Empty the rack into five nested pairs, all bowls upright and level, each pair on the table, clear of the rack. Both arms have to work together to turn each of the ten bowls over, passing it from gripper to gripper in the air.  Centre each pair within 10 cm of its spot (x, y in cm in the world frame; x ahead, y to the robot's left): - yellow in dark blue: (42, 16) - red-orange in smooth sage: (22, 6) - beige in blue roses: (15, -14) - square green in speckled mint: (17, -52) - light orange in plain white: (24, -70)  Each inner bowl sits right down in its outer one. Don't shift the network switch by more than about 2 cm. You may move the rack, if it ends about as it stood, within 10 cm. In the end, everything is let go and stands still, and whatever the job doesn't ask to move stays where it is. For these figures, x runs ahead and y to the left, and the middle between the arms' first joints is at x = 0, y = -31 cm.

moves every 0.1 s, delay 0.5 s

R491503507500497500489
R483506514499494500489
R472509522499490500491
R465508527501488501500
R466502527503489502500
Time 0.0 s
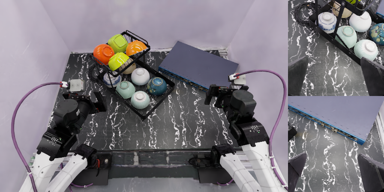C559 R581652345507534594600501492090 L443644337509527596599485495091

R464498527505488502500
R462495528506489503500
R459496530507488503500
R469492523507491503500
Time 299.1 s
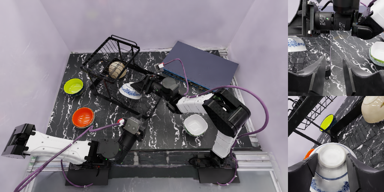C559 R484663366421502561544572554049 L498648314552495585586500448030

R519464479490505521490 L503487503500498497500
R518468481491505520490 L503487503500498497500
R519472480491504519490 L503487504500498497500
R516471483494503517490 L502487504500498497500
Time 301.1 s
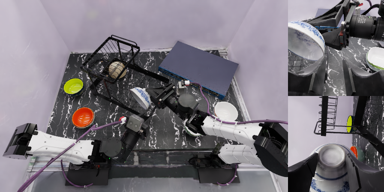C559 R501652346436509576514599501049 L500645315550493586586497449030

R499498499
R499502500
R499504500
R499504500
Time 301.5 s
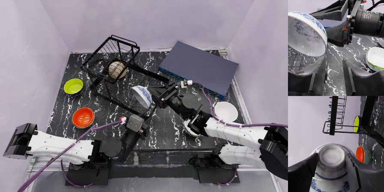C559 R503646345435502576508600504049 L500645315551493586586497449030

R499504501
R499504501
R499504501
R499504501
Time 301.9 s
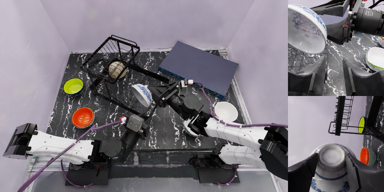C559 R503644345435498576505600506049 L500645315551493586586497449030

R499503501
R499502500
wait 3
L499500505
L499501511502500499500
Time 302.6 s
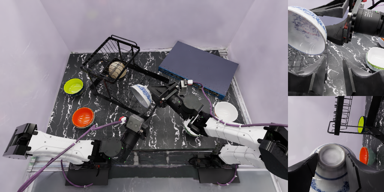C559 R503645345435499576505600506049 L500645315550493586586497449030

L498501515
L499503515
L503505517503502501500
L507506521503502501500
L511507520502503501500
L514508516502504502500
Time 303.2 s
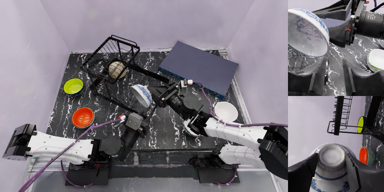C559 R502645345435499576506600506049 L500644317549492587587496451030

L513505508501504501494
L511501504501504500494
L508499501500503499495
L506498500
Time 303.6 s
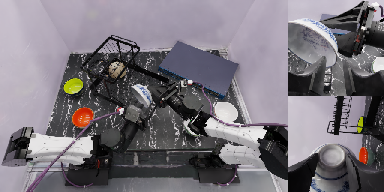C559 R502645345435499576506600506049 L499643325547489588588495452030

L505499499
L504501499
L503501499500501499484
L503501499500501499484
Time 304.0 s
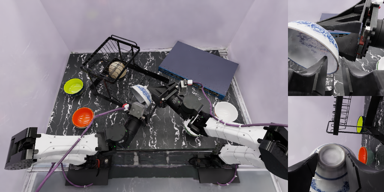C559 R502645345435500576506600505049 L502645328549490587587499451024

L503501499500501499489
hold
hold
hold
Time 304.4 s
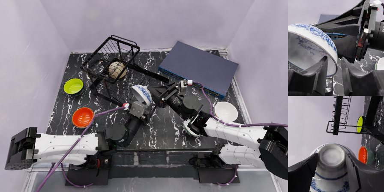C559 R502645345435500576506600505049 L502644328550490586587498450022

L500500500500500499493
L500500500500500499493
L500500500500500500495
L500500500500500500495
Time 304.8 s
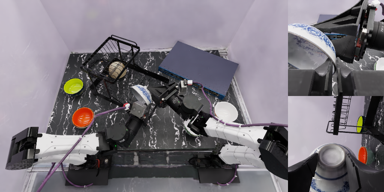C559 R502645345435500576506600505049 L503644328550490586586498449007

L500501500500500500495
hold
hold
hold
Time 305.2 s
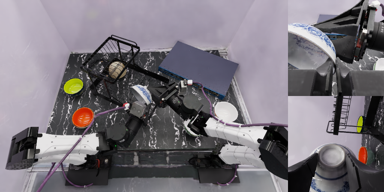C559 R502645345435500576506600506049 L503644328550490586586497450005

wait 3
R500499500500500501514
R500499500500500501514
R500500500500500500513
R500503500
R500504500
R500504500
R500504500
R500504500
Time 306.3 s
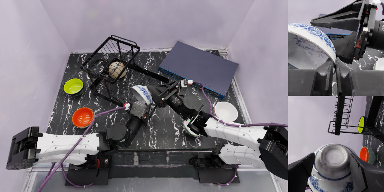C559 R502644345435498576505600506062 L503645328550490586586497450005

R500504500
R502503502499500499514 L496499497
R504502504499500499514 L494499495
R507502507505500494511 L490506493495500506495
R508502508511500489500 L487513492490499512495
R511502510517500484487 L485523492486499518495
R511501510521500481486 L485527493483498522495
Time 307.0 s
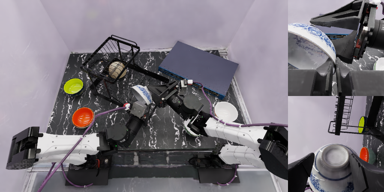C559 R502644345435498576505600506064 L503645328550490586586497450005

R511500510523499479482 L484531493482497524495
R511498510525499479492 L482535493481497525495
R511498510526499479495 L480537492480497525495
R510497509526499479500 L478538492480497525495
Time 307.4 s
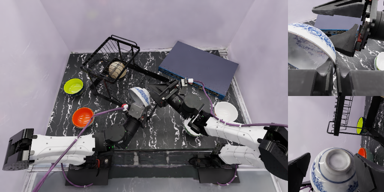C559 R503645346434498575509599510075 L500647326552496586586499448005

R510498510526499479500 L477536491480497525495
R510500510526499479500 L474534492480496525495
R510500511526499479500 L473531491481496525495
R510502512526499478500 L473528491482495525495
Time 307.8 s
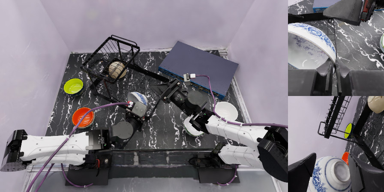C559 R507646349434497575526593527056 L498655324551520584585506447005

R510504512525499478500 L473526490482495525495
R510505513525499478500 L472524490482495524495
R510505513525499478500 L471522490483495524495
R510504513525499478500 L471521489483496524495
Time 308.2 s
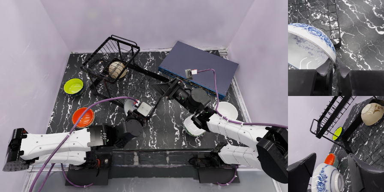C559 R509645352432494573540580544056 L494665321545544577582513444005

R510504512526499478500 L471520489483496525495
R511504512526499478500 L472518489483496525495
R511505513526499478500 L472517489483497525495
R512505513525499478500 L471516488483497526495
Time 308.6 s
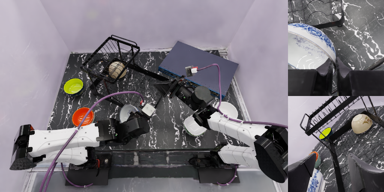C559 R513646355429491570554558562056 L489676316531570565579520442005

R512505513525499478500 L471516489483497526495
R512505513525499479500 L471516489483498527495
R512505513525499479500 L473515491483498527495
R512506513525499479500 L474513491484499526495
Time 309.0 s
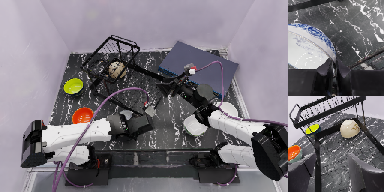C559 R516647358426489567561532573056 L484684312514585550575523439005

R512506513525499479500 L477505495489500521495
R512505512525499479500 L478497496493501516495
R512506513525499479500 L479491498497502512495
R513506512525499479500 L481489500499502510495
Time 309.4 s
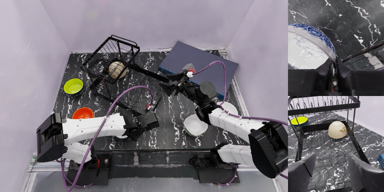C559 R519647362423489563563504577056 L480691309496594533573526436005

R513507513525500479500 L481489501500502510495
R513507513525500479500 L481489502500502510495
R509506509519500484500 L482490502500501510495
R509506509517499485500 L483492501500501509495
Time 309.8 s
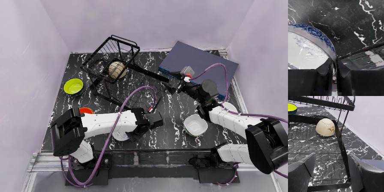C559 R522649365421490560560475576056 L479696307485596522571526434005

R509506508516500486500 L484495500500501509495
R510506509515500486500 L487498499500501507495
R510508509515500487500 L491499499500500505495
R510508509514500487500 L496500499
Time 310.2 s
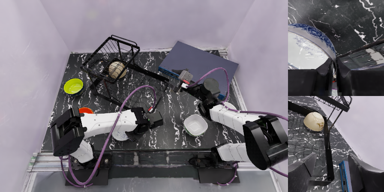C559 R526650368418492557553449568056 L478695307484596521570526433005

R510510509513500487500
R509509508511500489500
R506507506507500492500 L502501500
R505508504504500495500 L502501500
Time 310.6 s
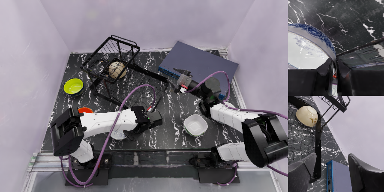C559 R527650369417493555546435560056 L475693307479595522568530433005

R504508503501501497500 L502501500
R504508503 L502501500
R504509504 L502501500
R504508503 L502501500
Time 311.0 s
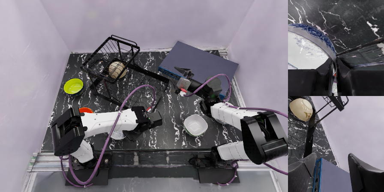C559 R529650371416494554537422550056 L474693307476595522567532433005

R503507502 L502501500
R502504500 L502500500
R500503499
R500503499
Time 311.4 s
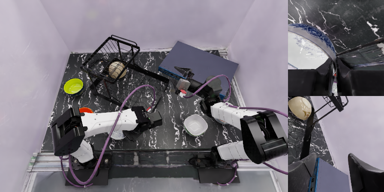C559 R530650372415494553535419548056 L474693307476595522567532433005

R500503499
R500503499
R500503499
R500503499
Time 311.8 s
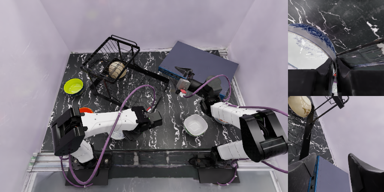C559 R530651372416495554535419548056 L474693307477595522567532433005

R500503499
R500503499
R500503499
R500503499
R500503499
R500502499
R500502499
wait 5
L499509501501501500495
L498517501
L497521501
L494522500
L494518500
L495514500
L495510500
L493508499500501503495
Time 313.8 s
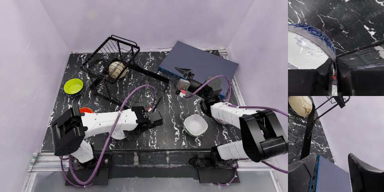C559 R530652372416496554535420548056 L475694307479595523568531433005

L492507499500501503514
L491507499500501504508
L491506499500501504507
L493506499500501503500
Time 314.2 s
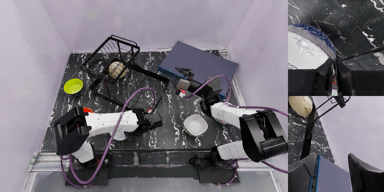C559 R530652372416496554535420548056 L475698308479595523568531433005

L495504499
L498503500
hold
L501501500500500500508
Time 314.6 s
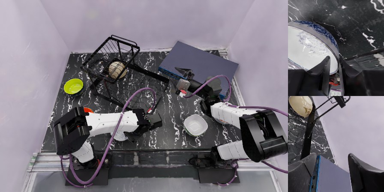C559 R530652372416496554535420548056 L475699308479595523568531433015

L501500500500500499508
L501500500500500499506
hold
hold
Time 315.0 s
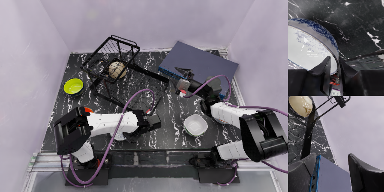C559 R530652372416496554535420548056 L473700307476594523567533433013

hold
L501496498
L502493498
L503487496
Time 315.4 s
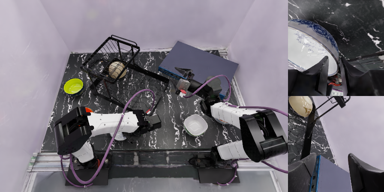C559 R530652372416496554535420548056 L473700308476594524567533433021

L505480495
L508473496501496497500
L510467498503490493500
L508461502506483489519
L505456505508479487519
L502452510509476486513
L497452515510474486500
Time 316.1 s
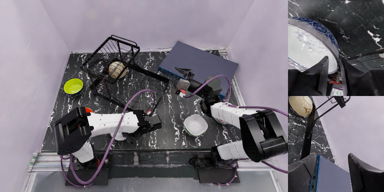C559 R530652372416496554535420548056 L473699307475594523566534433021

L491453520510473487500
L488454521511473488500
L486455523511473488500
L485455524512473487500
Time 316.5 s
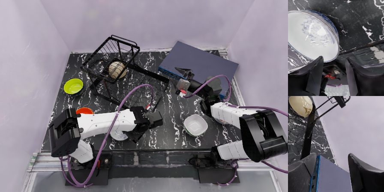C559 R530652372416496554535420548056 L476691307480595525573532440039

L482456526512474487500
L481456527513474487500
L480456527513475487500
L480456527513475487500
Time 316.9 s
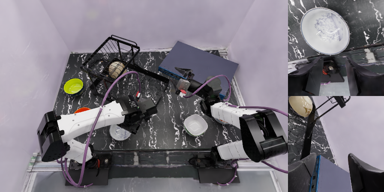C559 R530652372416496554535420548056 L475678313487594531590524465039

L479457527514475487500
L478457528514475487500
L477458528514475487500
L476459528514475486500
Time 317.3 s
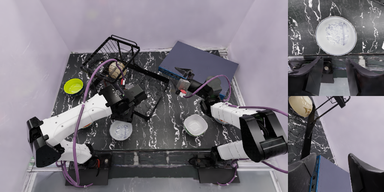C559 R530652372416496554535420548056 L469667320489592538598516490039

L476460528515475486500
L476461527515476486500
L476461528516476486500
L476461530516476486500
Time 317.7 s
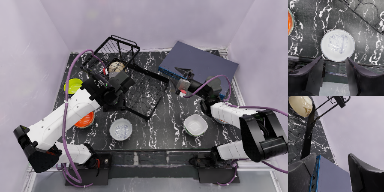C559 R530652372416496554535420548056 L464657327489589544599507512039

L477462532517476485500
L478463534518476485500
L480467536518476484500
L481469538518476484500
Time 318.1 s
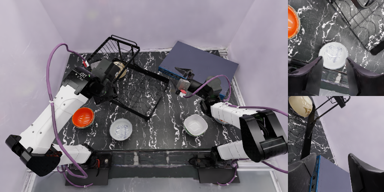C559 R530652372416496554535420548056 L455647336486585551592492538039

L489475531515483487500
L492480531513485488500
L495484531512486489500
L493485532512486489500
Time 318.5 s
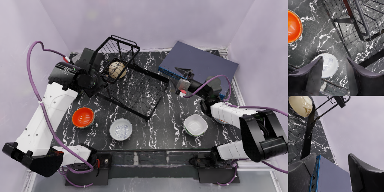C559 R530652372416496554535420548056 L446640343481580556579479557039

L496484528512488490500
L497484525512490491500
L498485522511492491500
L497488521510492492500
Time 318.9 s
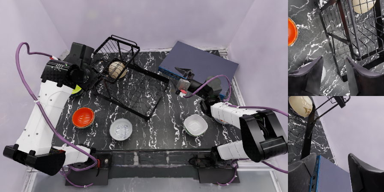C559 R530652372416496554535420548056 L441637350476577560565467568039

L497490521509493493500
L499492520508494493500
L499494519507494493500
L498495519506494493500
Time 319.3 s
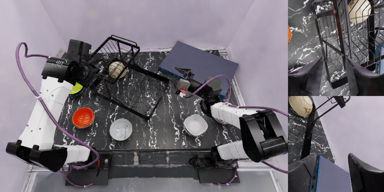C559 R530652372416496554535420548056 L438637355473575560556461573039

L500495516506495494500
L501494513505497495500
L502493510505498496500
L502493509505499496500
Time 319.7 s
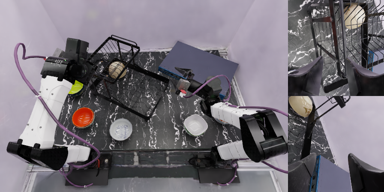C559 R530652372416496554535420548056 L437636358472573562549456575039

L502493509505499496500
L502493509505499496500
L502494508504499497500
L502496505503500498500
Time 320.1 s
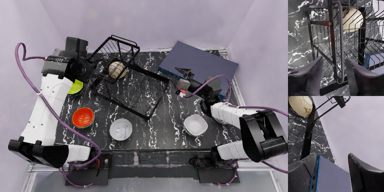C559 R530652372416496554535420548056 L436636360471573562546454576039

L502497503
L501498502
hold
hold
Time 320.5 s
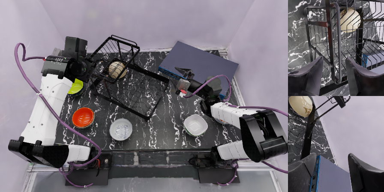C559 R530652372416496554535420548056 L436636362472572563544451575039

hold
L500506504
L500512508
L500517511
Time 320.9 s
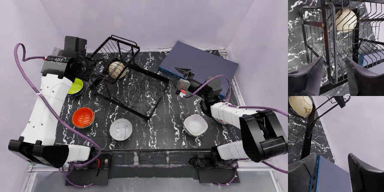C559 R530652372416496554535420548056 L437635363473571565543449574039

L501521512
L501518511
L501514509
L501508506500500500488
L500505503500500500488
L500504502500500501491
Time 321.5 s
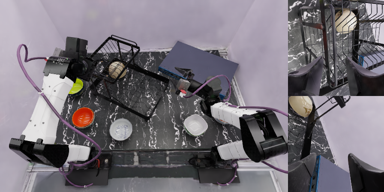C559 R530652372416496554535420548056 L436637365473571565543449574039

L500503500
L500504499
L500504499
L500504498499500501492
